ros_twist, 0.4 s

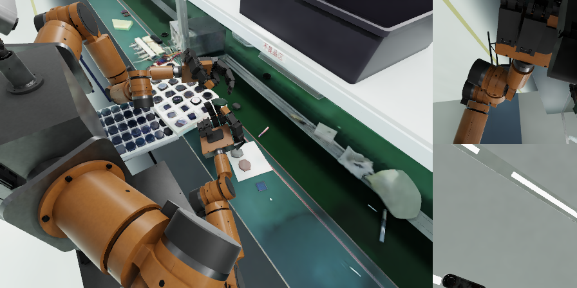R 395 -55 264, 5 26 96, 21 -95 25, 50, tips -94 -72 150, -111 -134 151, -78 -140 150, -38 -90 42, -19 -109 34. L 428 -1 303, -19 -96 -19, 79 -3 -61, 76, tips -95 68 154, -122 148 154, -97 167 151, -37 90 42, -18 109 35. Camera 70 -559 823, 32 51 -80, 84 -54 0

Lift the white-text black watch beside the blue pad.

right_twist: {linear: {x: 0.011, y: -0.013, z: 0.006}, angular: {x: 0.18, y: 0.21, z: 0.02}}
right_gripper: {position: 0.048}
right_thumb: {thumb_x: 0.000, thumb_y: 0.000, thumb_z: 0.000}
right_index: {index_x: 0.000, index_y: 0.000, index_z: 0.000}
right_middle: {middle_x: 0.000, middle_y: 0.000, middle_z: 0.000}
right_ring: {ring_x: 0.000, ring_y: 0.000, ring_z: 0.000}
right_little: {little_x: 0.000, little_y: 0.000, little_z: 0.000}
left_twist: {linear: {x: 0.000, y: 0.000, z: 0.000}, angular: {x: 0.00, y: 0.00, z: 0.00}}
left_gripper: {position: 0.075}
left_thumb: {thumb_x: 0.000, thumb_y: 0.000, thumb_z: 0.000}
left_index: {index_x: 0.000, index_y: 0.000, index_z: 0.000}
left_middle: {middle_x: 0.000, middle_y: 0.000, middle_z: 0.000}
left_ring: {ring_x: 0.000, ring_y: 0.000, ring_z: 0.000}
left_little: {little_x: 0.000, little_y: 0.000, little_z: 0.000}
